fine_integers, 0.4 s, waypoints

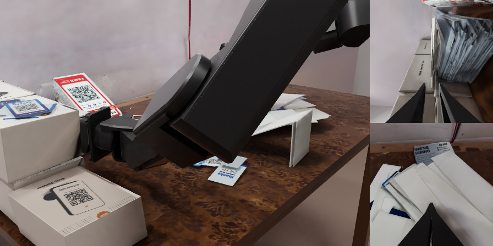R 647 -259 53, 72 0 -70, 0 -100 -1, 0. L 520 399 92, 94 33 3, 3 0 -100, 23. Camera -189 734 358, 68 -65 -33, -69 -72 -1
64729,-25909,5340,-28900,58,-12186,0,52009,39935,9219,-13364,9301,-9748,2334

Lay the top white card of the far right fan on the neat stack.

60832,-39371,8358,-29459,2311,-12460,0,51792,39620,9560,-13209,9399,-9875,2422
